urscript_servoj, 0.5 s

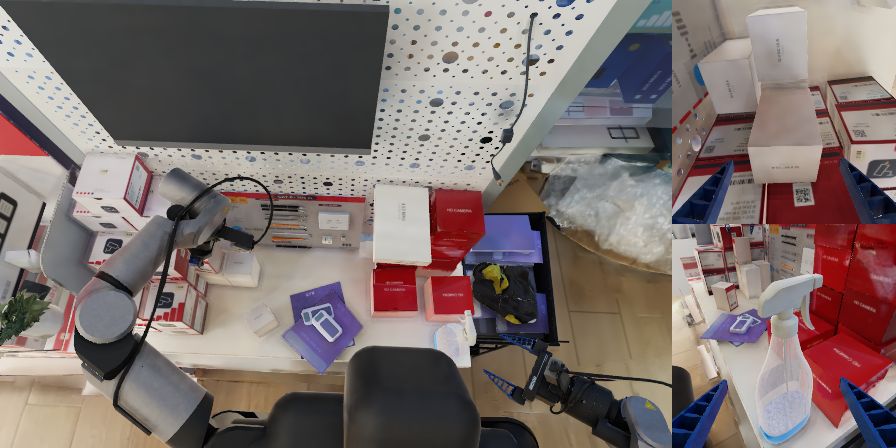R joints 49 -66 -20 -100 23 -70 -30, 199 -320 203, 48 83 -29, 87 -50 0, 90. L joints -106 79 -101 -85 -79 -82 -21, 420 399 258, 2 20 -98, -100 9 0, 83. Camera 78 55 1200, 41 2 -91, 5 -100 0
servoj([0.8541, -1.1467, -0.3473, -1.7440, 0.3933, -1.2210, -0.5193]) # right
rq_move(27) # right
servoj([-1.8450, 1.3860, -1.7583, -1.4777, -1.3769, -1.4250, -0.3647]) # left
rq_move(44) # left

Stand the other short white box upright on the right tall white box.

servoj([-1.8563, 1.3731, -1.7563, -1.4923, -1.3720, -1.4300, -0.3879]) # left
rq_move(43) # left
